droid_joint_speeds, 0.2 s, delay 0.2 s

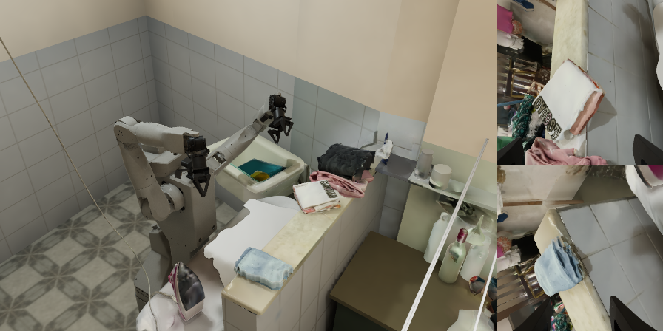R joints -24 -182 0 104 97 42 -53, 412 -319 501, 55 -54 -63, -45 44 -77, 40. L joints -35 114 87 -99 51 24 66, 465 202 515, 55 -70 -45, -64 0 -77, 75. Torso joints -516. Base. Camera 1326 -1359 1572, -46 69 -56, 83 56 0

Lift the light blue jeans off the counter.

[0.00, 0.00, 0.00, 0.00, 0.00, 0.00, 0.00, 0.55, 0.00, 0.00, 0.00, 0.00, 0.00, 0.00, 0.00, 0.15, 0.000, 0.047, 0.010, 0.00]
